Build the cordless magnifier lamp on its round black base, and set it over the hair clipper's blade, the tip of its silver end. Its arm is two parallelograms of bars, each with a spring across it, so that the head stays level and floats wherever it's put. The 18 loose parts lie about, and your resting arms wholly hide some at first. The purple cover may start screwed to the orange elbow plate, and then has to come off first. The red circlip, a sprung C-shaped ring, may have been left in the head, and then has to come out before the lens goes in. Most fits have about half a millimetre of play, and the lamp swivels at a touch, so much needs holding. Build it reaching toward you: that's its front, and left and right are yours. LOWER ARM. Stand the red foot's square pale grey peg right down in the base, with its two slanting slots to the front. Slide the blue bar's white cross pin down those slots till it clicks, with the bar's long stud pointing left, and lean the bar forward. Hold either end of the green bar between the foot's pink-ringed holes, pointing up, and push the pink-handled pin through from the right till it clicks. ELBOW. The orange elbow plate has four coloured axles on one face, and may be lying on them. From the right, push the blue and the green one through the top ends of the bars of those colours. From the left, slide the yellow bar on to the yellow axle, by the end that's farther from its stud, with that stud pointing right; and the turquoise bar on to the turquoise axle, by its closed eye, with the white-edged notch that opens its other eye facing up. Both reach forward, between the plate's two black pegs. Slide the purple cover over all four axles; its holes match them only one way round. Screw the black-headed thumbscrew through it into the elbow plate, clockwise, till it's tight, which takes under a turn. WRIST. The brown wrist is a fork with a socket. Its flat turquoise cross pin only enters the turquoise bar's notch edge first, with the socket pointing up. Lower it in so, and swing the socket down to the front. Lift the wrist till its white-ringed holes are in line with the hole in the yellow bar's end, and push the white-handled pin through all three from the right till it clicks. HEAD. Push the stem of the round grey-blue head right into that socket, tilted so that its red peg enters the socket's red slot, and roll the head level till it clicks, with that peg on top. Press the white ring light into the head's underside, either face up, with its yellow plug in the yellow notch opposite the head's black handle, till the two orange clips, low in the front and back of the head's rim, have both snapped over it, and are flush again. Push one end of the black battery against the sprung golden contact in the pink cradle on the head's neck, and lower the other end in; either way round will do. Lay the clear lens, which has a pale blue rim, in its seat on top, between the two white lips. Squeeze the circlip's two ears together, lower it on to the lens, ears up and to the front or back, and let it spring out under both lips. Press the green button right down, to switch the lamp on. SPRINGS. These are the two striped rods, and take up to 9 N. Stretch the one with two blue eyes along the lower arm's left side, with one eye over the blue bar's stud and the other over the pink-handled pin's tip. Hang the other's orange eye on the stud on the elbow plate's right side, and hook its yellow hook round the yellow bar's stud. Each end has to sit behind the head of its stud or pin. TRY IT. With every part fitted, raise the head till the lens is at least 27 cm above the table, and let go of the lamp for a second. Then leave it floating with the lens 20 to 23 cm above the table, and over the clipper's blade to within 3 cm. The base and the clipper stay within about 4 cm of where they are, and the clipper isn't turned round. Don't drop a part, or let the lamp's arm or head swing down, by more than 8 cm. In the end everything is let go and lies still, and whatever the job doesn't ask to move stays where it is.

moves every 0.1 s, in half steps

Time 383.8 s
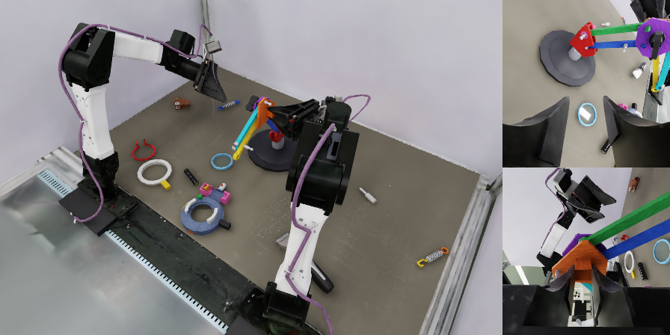C547 R511640433434500575501600501021 L475650471593530479499445417048

L452518543525480528500
L450520547526482532500
L460510537523486525500
L453522539524488531500
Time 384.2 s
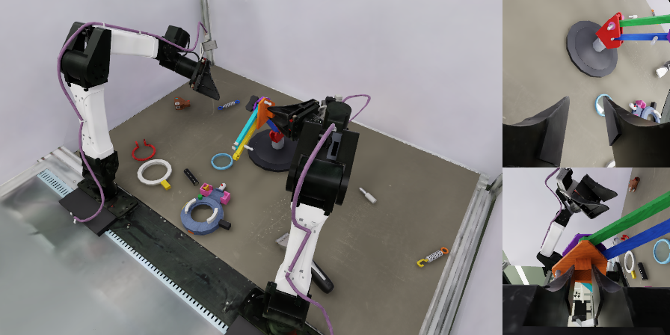C547 R511640433434500575501600501021 L470652477590542490512454412048

L446534544523486539500
L437540557525488546500
L432548564524488552500
L428562561519492557500
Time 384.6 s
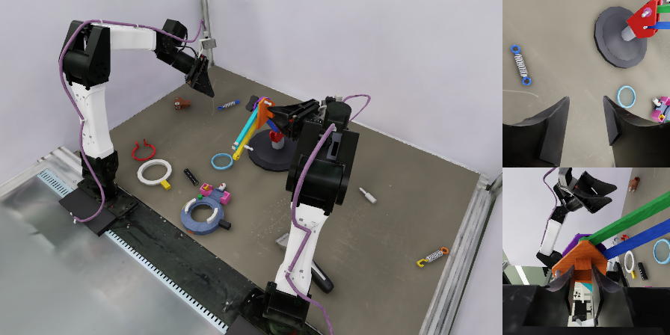C547 R511640433434500575501600500021 L464655486582558503525469408048

L425568556514494560500
L424564554514498562500
L422558554512502562500
L420554551510506563500
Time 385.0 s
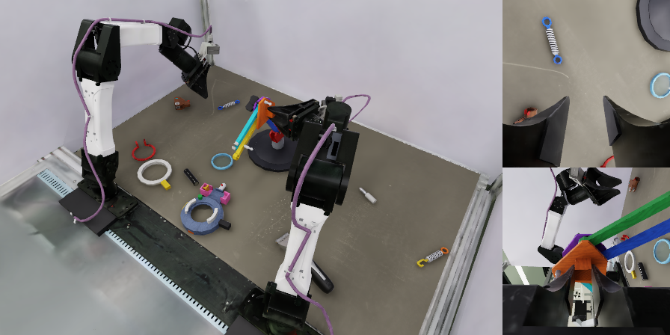C547 R511640433434500575501600500021 L457663498562578510533486407048

L419554549508508563500
L418554544503512564500
L417552538501514564500
L433536519498512551500
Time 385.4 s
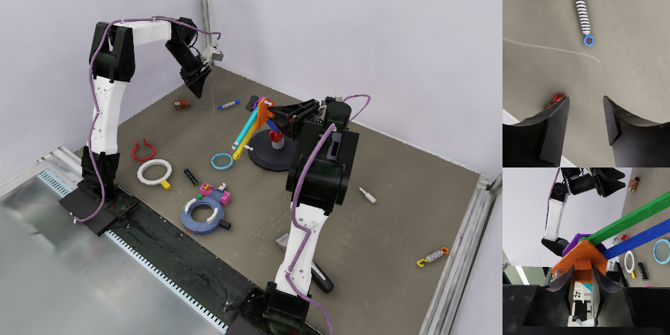C547 R511640433434500575501600500021 L452669507544589512532497405048

L434532513495514546500
L437526508493514544500
L444522515494514540500
L451522502493510533500
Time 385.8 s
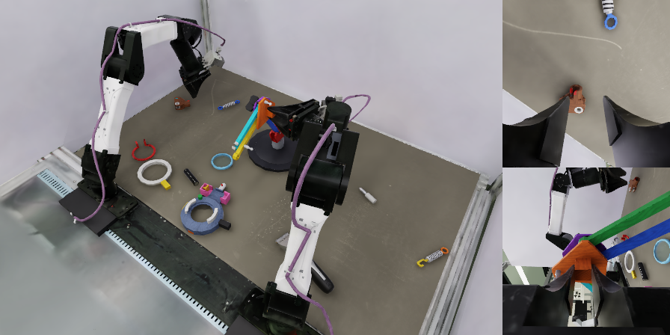C547 R511640433434500575501600500021 L447673512530595511527502404048

L452520494492510531500
L456512493490510529500
L462508498493510525500
L464510499491510523500
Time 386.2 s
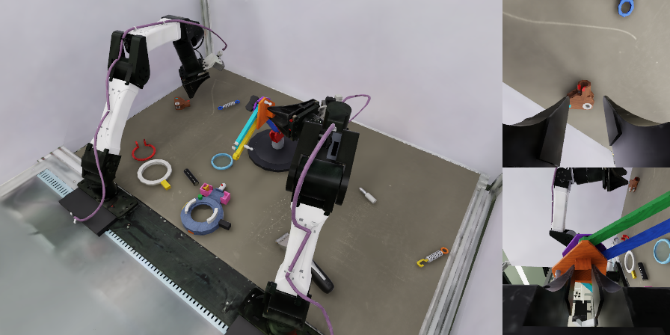C547 R511640433434500575501600500021 L445675514522597510524504403048

L461514490489508522500
L465510493489508522500
L465510493491508523500
L469508490492508521500
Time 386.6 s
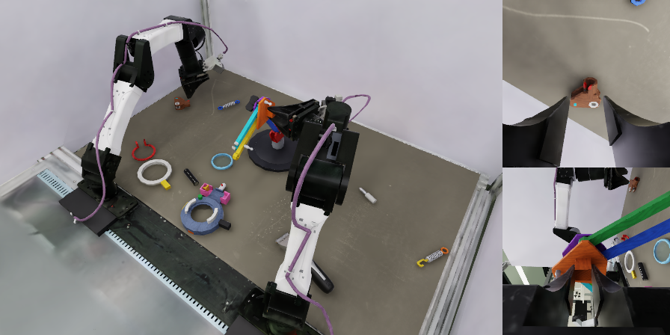C547 R511640433434500575501600500021 L443677517516598508521505402048

L471506482491506516500
L475502481491504513500
L479500482492504511500
L483498484494502509500
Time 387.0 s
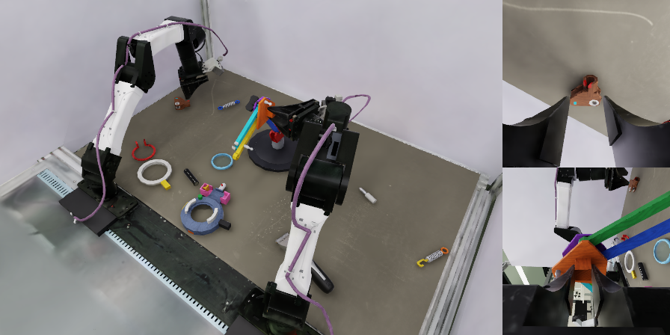C547 R511640433434500575501600500021 L442677516513599507520504402048

L483498484494502509500
L484500487494502507500
L490500490495502505500
L493500493
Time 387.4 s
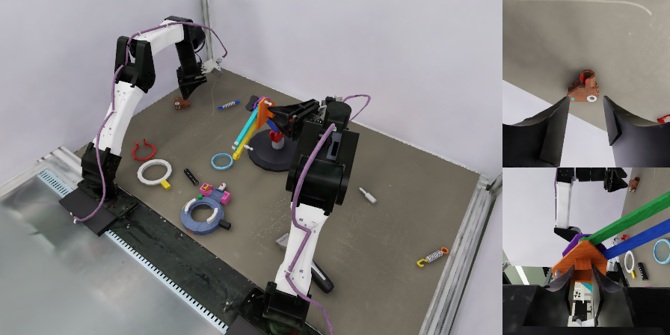C547 R511640433434500575501600500021 L440677515510599505519503402048

L496500497
hold
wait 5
L504520501
L504534501
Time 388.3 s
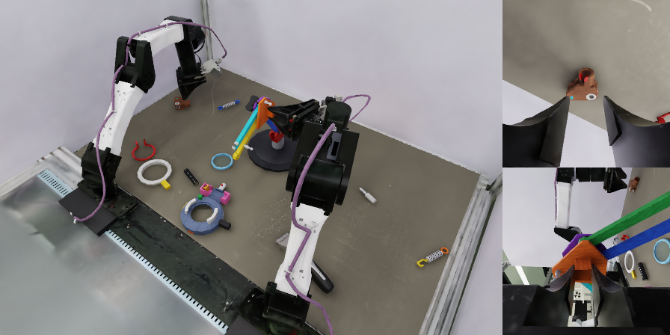C547 R511640433434500575501600500021 L439678514509599504518502402048

L504544501501500496500
L504546501
L507526507503500495500
L510512512507500493500
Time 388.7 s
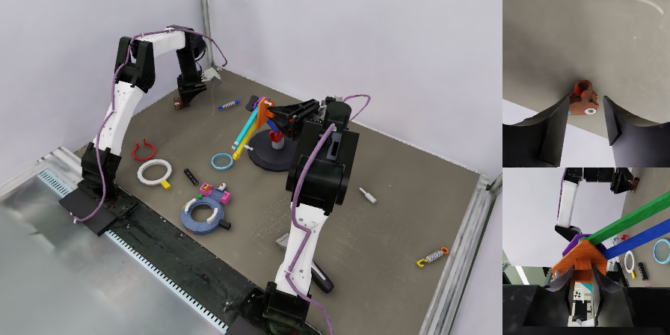C547 R511640433434500575501600500021 L439685514509600502518500402048

L511508508506500493500
L511514504505500495500
L510510502503500495500
L512508500503500495500
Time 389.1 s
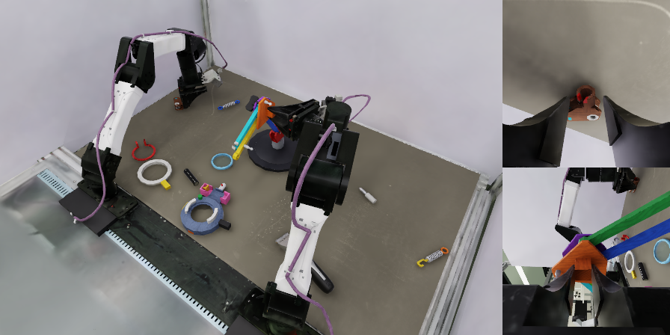C547 R511640433434500575501600500021 L439687514509600503519501402048

L512508500503500495500
L513510498
L511508498
L510502500
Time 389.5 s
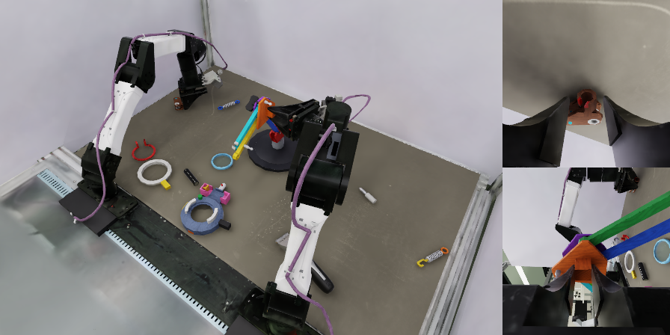C547 R511640433434500575501600500021 L439689515509600503519502402048

L508500500
L509500498
L507500497
L509500496
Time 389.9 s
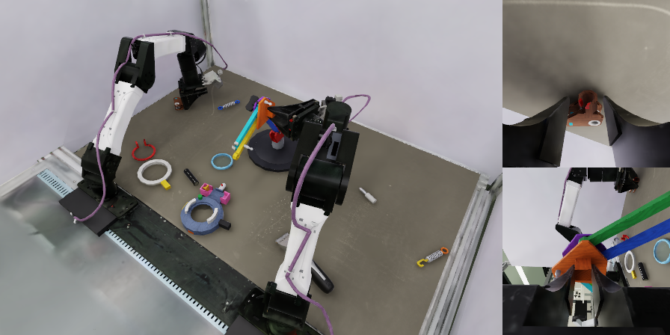C547 R511640433434500575501600500021 L439689515509600504519502402048

L507498497
L506494499
L506494499
L506494499
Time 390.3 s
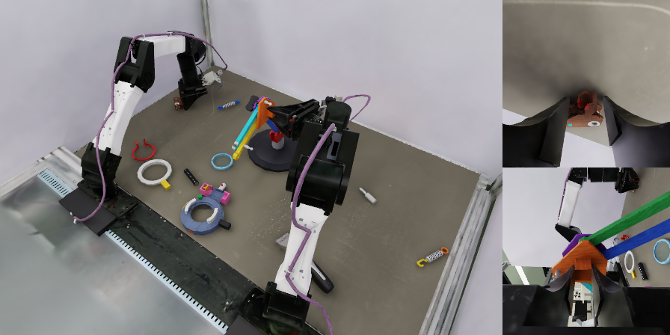C547 R511640433434500575501600500021 L439689515510599504519502402048

L506494499
L506494499
L506494499
L504494499
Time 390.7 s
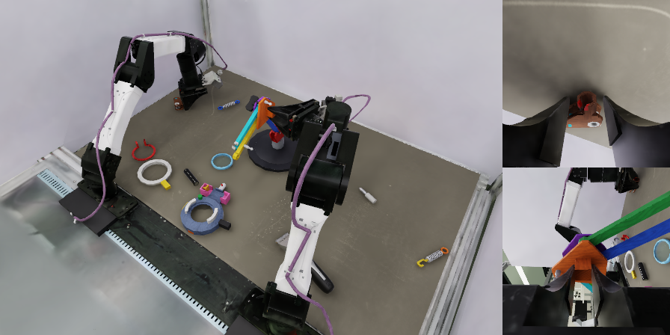C547 R511640433434500575501600500021 L440689515511599504519502402048

L502496500
L502494500
L500494500
L500494502
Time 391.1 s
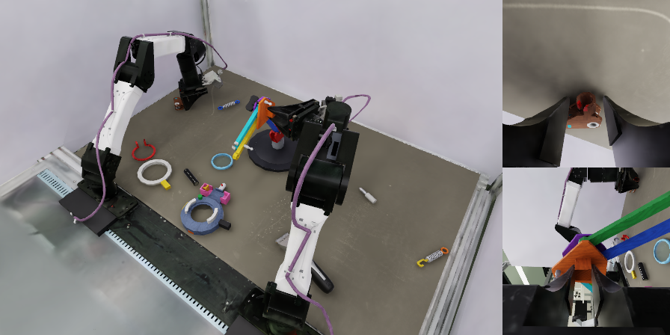C547 R511640433434500575501600500021 L440689515512599503519501402048

L500496500
L500496500
L500496500
L500496502
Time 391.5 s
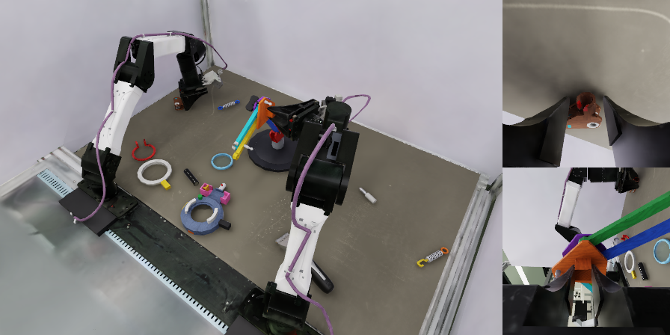C547 R511640433434500575501600500021 L440689515512599504519501402048

L500496502
L500496502
L500496502502500502460
L500496502502500502460
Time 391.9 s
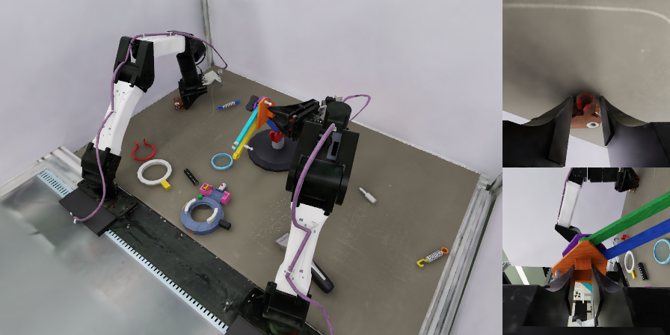C547 R511640433434500575501600500021 L440689514512599504519501402031

L500496502502502502464
L500496502502502500477
L500496502502502500477
L500496502502502500477
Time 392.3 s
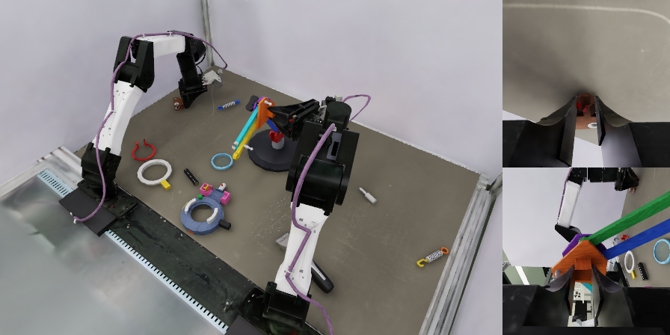C547 R511640433434500575501600500021 L440689515512599504519501402024

L501458494500502498490
L505420487499504496490
L515392458499510484490
L524376433499518473490
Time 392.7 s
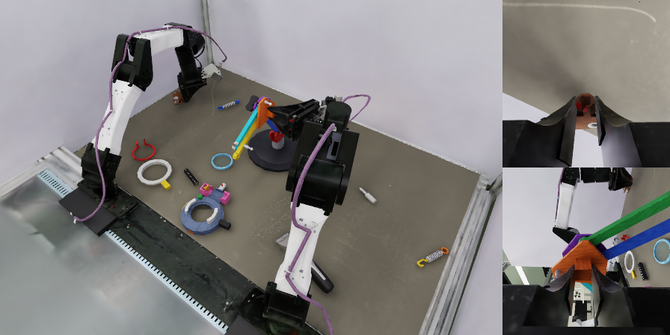C547 R511640433434500575501600500021 L441679513514599506518503402024

L532386400495526464490
L543404390494530458490
L547434387491534455490
L553452390489534453490
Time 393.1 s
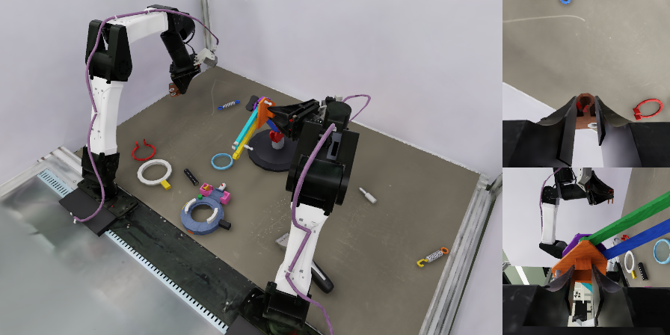C547 R511640433434500575501600500021 L443660496531595503507501400024

L556456397492534451490
L559454400494534448490
L558454406496534450490
L556458413495532452490
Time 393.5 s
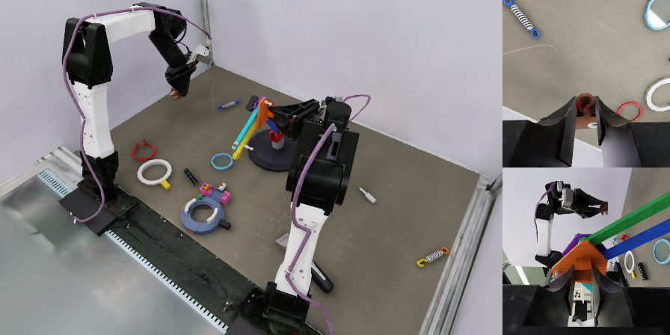C547 R511640433434500575501600500021 L447651480550587497493500400024

L551468431496528458490
L549476430494526460490
L548478426494526460490
L545480431493524464490
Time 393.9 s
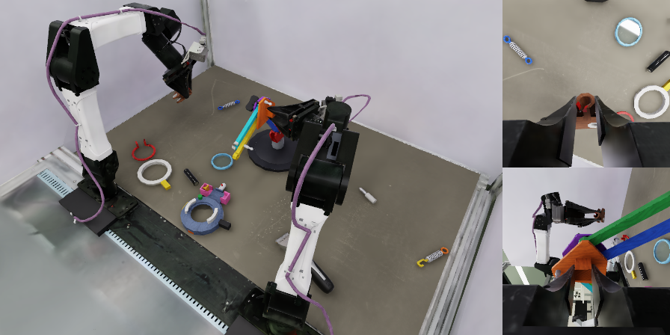C547 R511640433434500575501600500021 L451645469562578491483502401024

L545472428494526460490
L547470428494526458490
L542480433493524462490
L545478428493526462490
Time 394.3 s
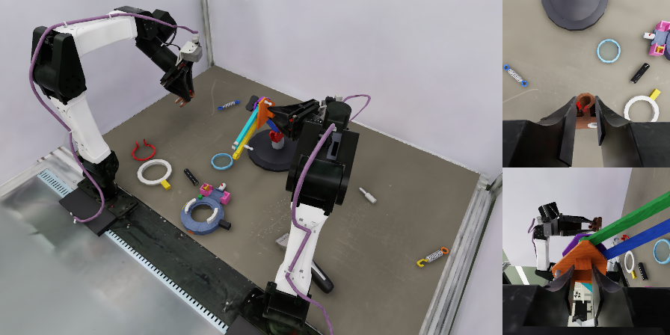C547 R511640433434500575501600500021 L454640458572568485474505404024

L548474426494526460490
L544480433493524464490
L545478430491524462490
L547476428492524458490
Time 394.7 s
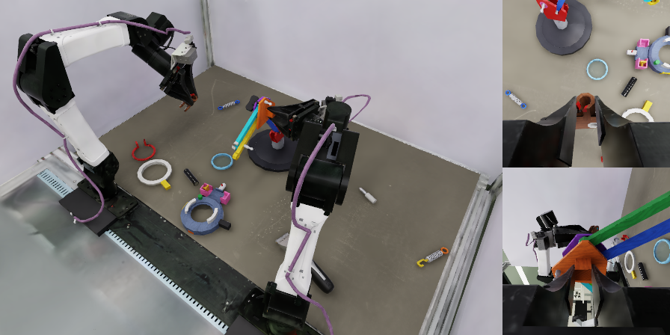C547 R511640433434500575501600500021 L457637448579557477465511407024

L542482435491522463490
L543478429490524461490
L547474430490524459490
L541484437489522465490
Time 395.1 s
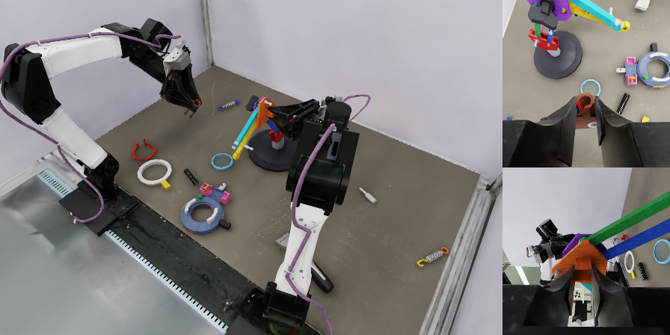C547 R511640433434500575501600500021 L460634437584545469458518411024

L543482431489524463490
L545476430490524461490
L541484439488522467490
L542480433489522465490
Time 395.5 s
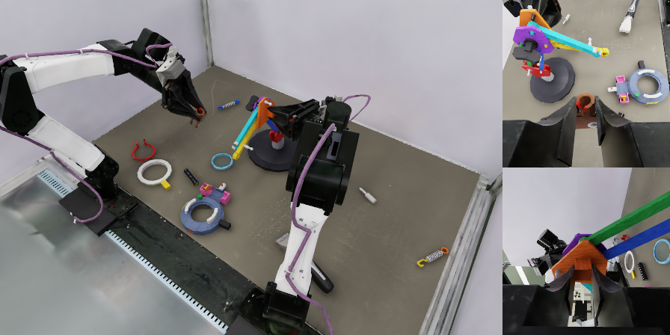C547 R511640433434500575501600500021 L464632426586532460452524415024

L544478433491524462490
L539486440490522467490
L539482437493524466490
L542478435493524462490
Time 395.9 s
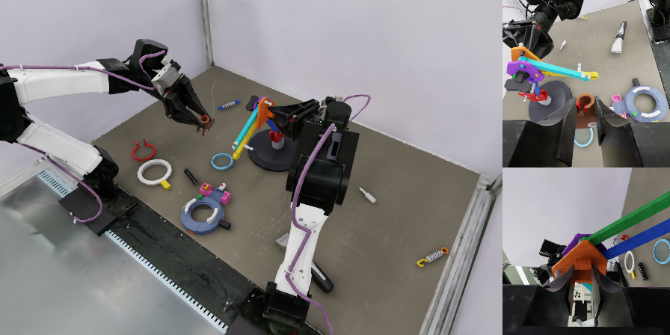C547 R511640433434500575501600500021 L468631415586518451448530420024

L536486442494520468490
L534488442494520468490
L534482454496516469490
L532490455498514469490
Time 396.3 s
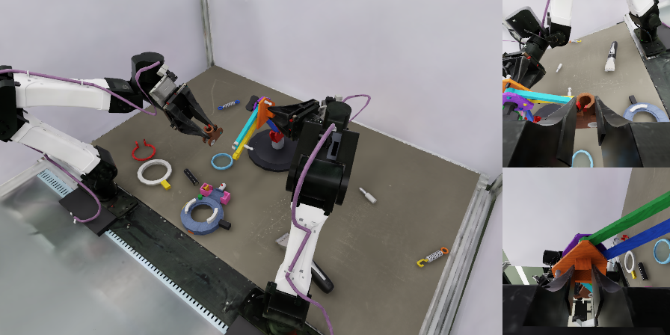C547 R511640433434500575501600500021 L471631405581505442444536425024

L530494465497510475490
L530506482498506481490
L529514496497502485490
L526524501498500489490
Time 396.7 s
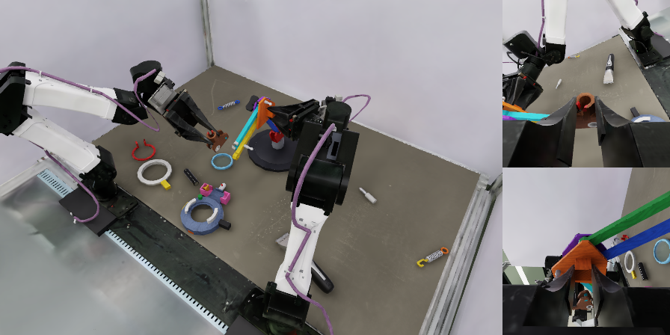C547 R511640433434500575501600500021 L473631400577497436443541429024

L524528503497500493490
L522524500497500493490
L522526502497500493490
L520530500
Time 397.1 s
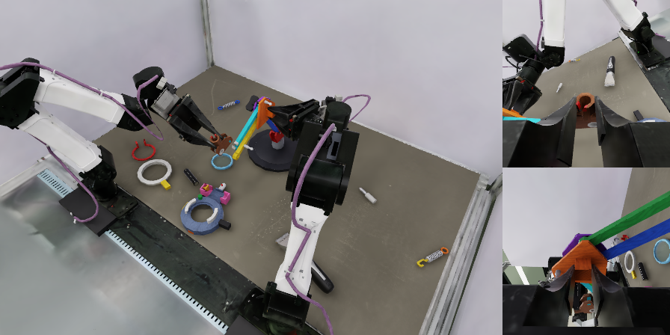C547 R511640433434500575501600500021 L475633399576494435443544430024

L518528504496498497490
L515520505
L513518509
L511520508
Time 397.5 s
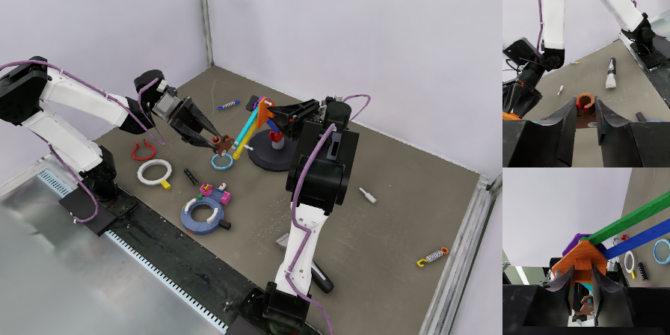C547 R511640433434500575501600500021 L475633399575492434444546431024

L511522508497496504490
L511526508497496505490
L511524508497496505490
L507514506
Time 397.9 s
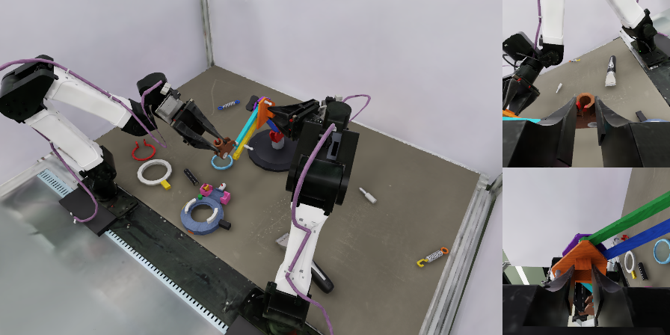C547 R511640433434500575501600500021 L476636400576492435444544430024

L504502503
hold
hold
hold
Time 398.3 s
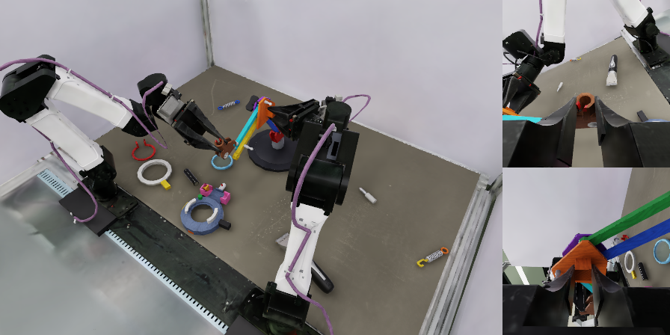C547 R511640433434500575501600500021 L477636400576492436445544429024

hold
L500502498502502502490
L501504496504504503490
L500504498
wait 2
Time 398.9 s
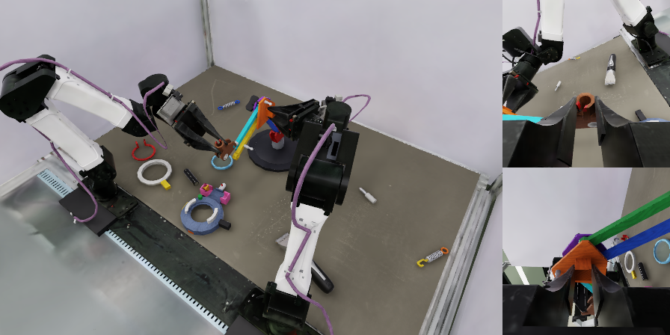C547 R511640433434500575501600500021 L477637400576493436444543429024

hold
hold
L502496498
L502494500
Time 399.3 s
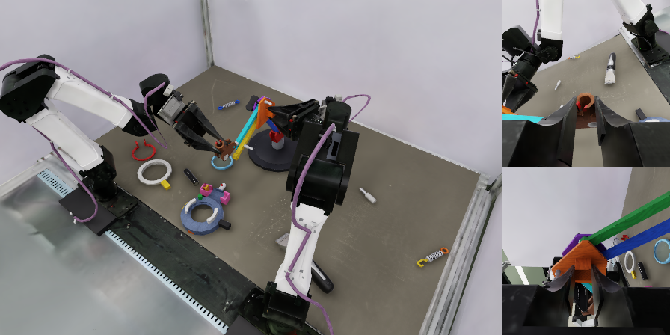C547 R511640433434500575501600500021 L477638400576494436444543429024

L500494498
hold
hold
hold
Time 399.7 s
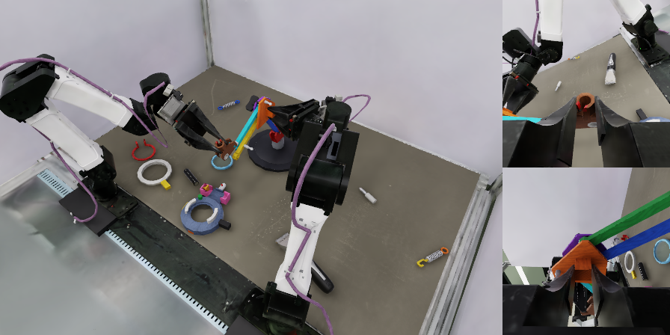C547 R511640433434500575501600500021 L477637400576494435443544430024

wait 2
L501498504
L503500507500498500490
L503500507
L503502507
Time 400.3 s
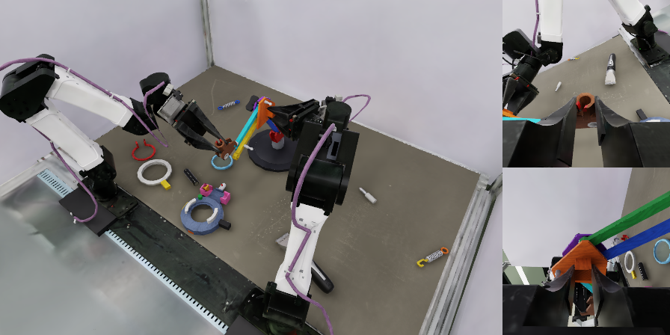C547 R511640433434500575501600500021 L477637400575494435443544430024

L503504507
L503502507
L503504507
L503502507
L501502504
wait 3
L502500500502498498490
L502500498503498495490
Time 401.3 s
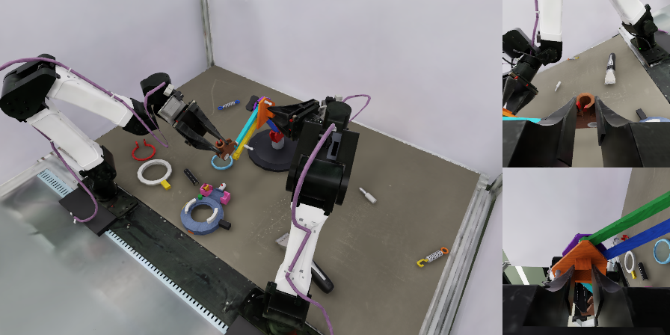C547 R511640433434500575501600500021 L477637400575494435443544431024

hold
hold
hold
hold
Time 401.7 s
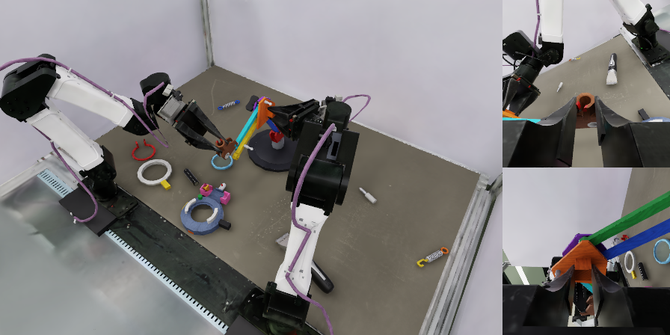C547 R511640433434500575501600500021 L477637400576494435444546431024

hold
L500506500
L498506498
L496508497
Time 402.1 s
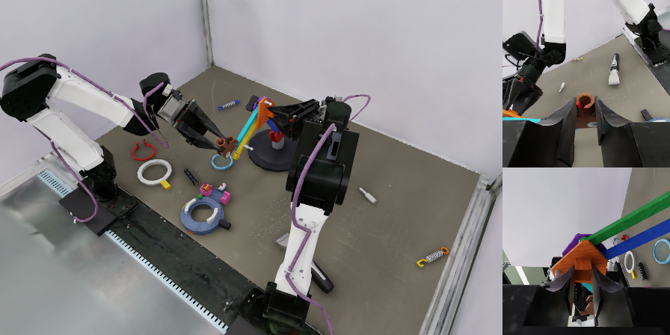C547 R511640433434500575501600500021 L478637400576493436445547430024

L496508497
L499504496
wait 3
L500500498
L502502500
L502504502
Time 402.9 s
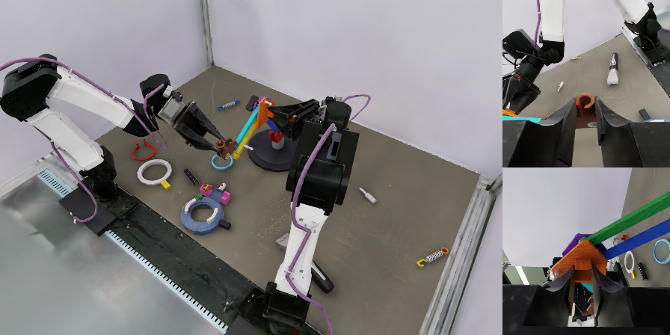C547 R511640433434500575501600500021 L478638400576493436445546430024

L501504504
L501504504
L499506504
L499506506
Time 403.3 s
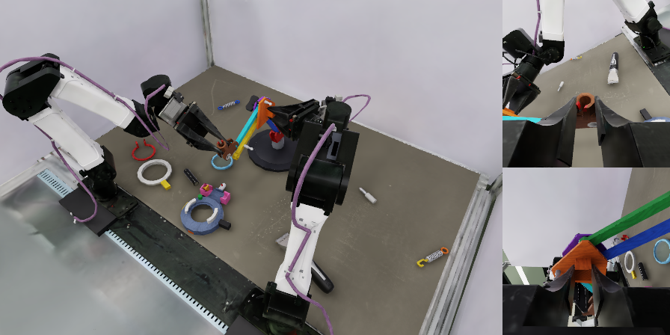C547 R511640433434500575501600500021 L478638400576493436445546430024

L501508506
L499506506
L499504506
L497502505
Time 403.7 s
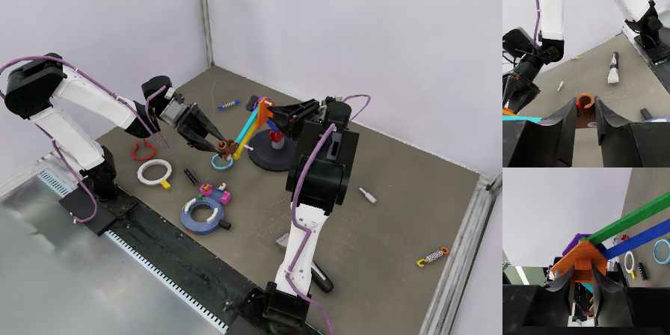C547 R511640433434500575501600500021 L478639400576493436445546430024

L497502505
L497502504
L497502504
L497502504
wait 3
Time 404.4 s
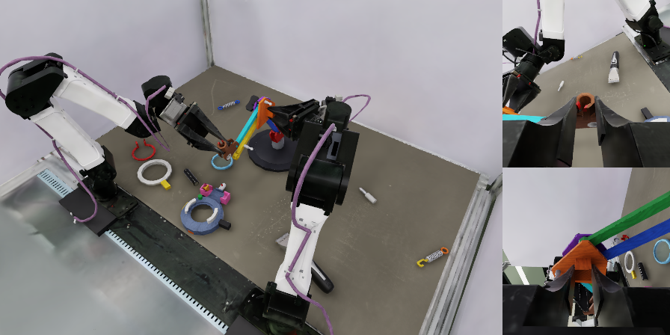C547 R511640433434500575501600500021 L478639401576493436445546430024

hold
hold
L500502500
L502506502
